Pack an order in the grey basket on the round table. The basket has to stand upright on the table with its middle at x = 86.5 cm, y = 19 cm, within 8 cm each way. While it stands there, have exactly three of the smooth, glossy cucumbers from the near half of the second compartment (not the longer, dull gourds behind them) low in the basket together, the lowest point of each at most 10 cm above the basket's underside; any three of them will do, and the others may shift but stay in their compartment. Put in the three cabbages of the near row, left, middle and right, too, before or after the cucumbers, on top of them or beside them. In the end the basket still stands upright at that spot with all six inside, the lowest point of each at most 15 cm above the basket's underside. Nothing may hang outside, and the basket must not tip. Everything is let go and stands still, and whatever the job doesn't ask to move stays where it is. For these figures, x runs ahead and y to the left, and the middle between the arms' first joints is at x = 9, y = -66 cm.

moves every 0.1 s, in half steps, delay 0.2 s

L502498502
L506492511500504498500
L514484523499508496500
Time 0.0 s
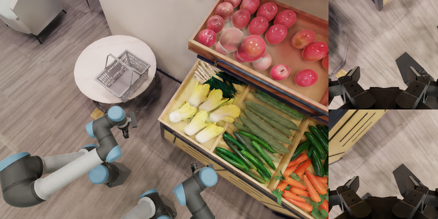C568 R545755247498600497525497403085 L438755319495600499525500403085

L521474539499512494500
L527466552500514492500
L531460565502518488500
L532456579503520486500
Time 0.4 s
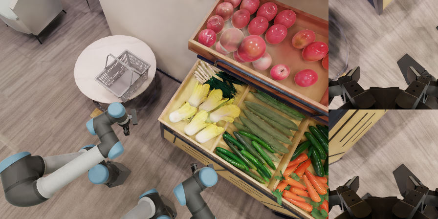C568 R545755247498600497525497403085 L441750326499600499518500402085

L533452594503524484500
L530450609505526485500
L526450623507528485500
L517452636511530486500
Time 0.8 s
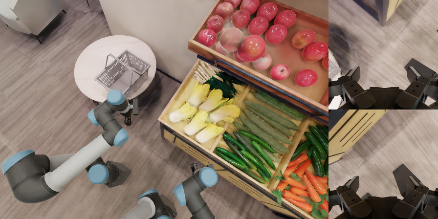C568 R545755247498600497525497403085 L447741342509600501504501400085

L507454646513532486500
L497456656517532485500
L486460662519532487500
L473464666523532488500
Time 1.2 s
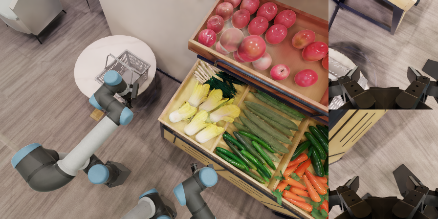C568 R545755247498600497525497403085 L450732368519598507485510402085

L458470667524532492500
L445476665526530493500
L434482658525530497500
L425486649525528497500
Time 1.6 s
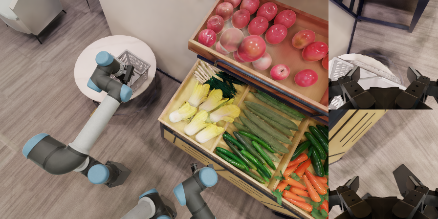C568 R545755247498600497525497403085 L443725399527595517467526410085

L419490641525526499500
L415496627524524500500
L416500612524522502500
L421502597520520504500
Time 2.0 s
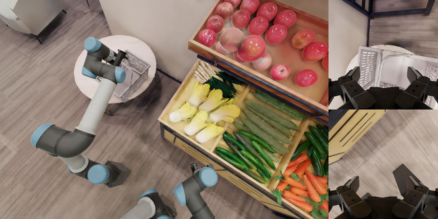C568 R545755247498600497525497403085 L428722426533590528452541422085

L428504582518516503500
L439506564513512505500
L453506546511508504500
L472506527506506503500
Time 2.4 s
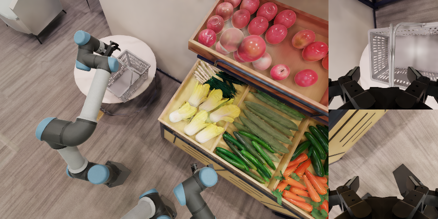C568 R545755247498600497525497403085 L415722441534587535444549434085

L488506512
L497506504
L500506500
L500506500
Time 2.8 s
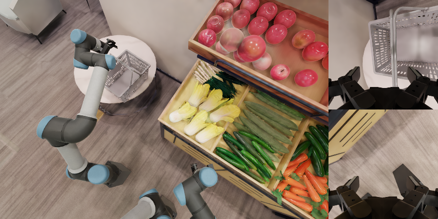C568 R545755247498600497525497403085 L411722445534587537441550436085

L500506500
L500504500
hold
hold
hold
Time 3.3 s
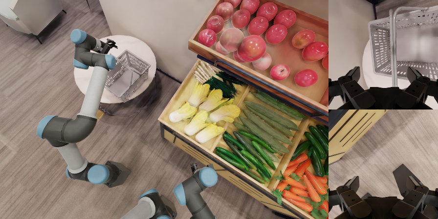C568 R545755247498600497525497403085 L411722445534587537441550436085

L502534502500498500500
L503606505500494500500
L504668499500490500500
L504654491500490500500
L502578490
L501516496
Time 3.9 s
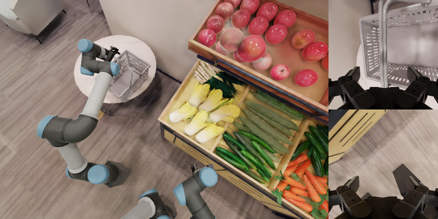C568 R545755247498600497525497403085 L412747445532587538444550433085

L500494498
L500494498
L500494498
L500496500
hold
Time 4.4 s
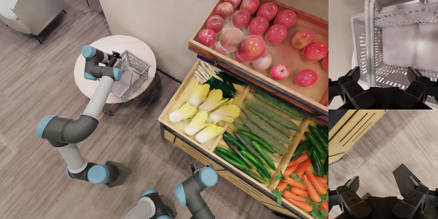C568 R545755247498600497525497403085 L412749444532587538445550433085

hold
hold
L506498503500500500460
L511496508500500498460
L512496510500500498460
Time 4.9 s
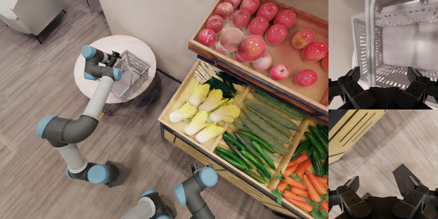C568 R545755247498600497525497403085 L412749444532587538445550433084

L510498512500500500460
L507500507500500500460
L503502505500500500460
L502496500500500500471
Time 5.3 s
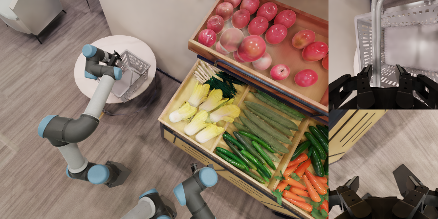C568 R545755247498600497525497403085 L414747446532586539445550433029

L500486500498500500480
L500462502498500500480
L500442502500500500480
L500458502
